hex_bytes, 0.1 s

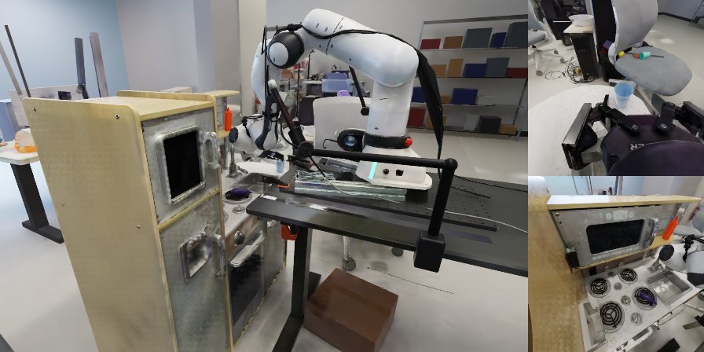R 64 433 1399, 59 48 65, 75 -1 -67, 86. Camera 523, 0 36 93, 100 1 0

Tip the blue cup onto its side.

7D97FF884800800800059
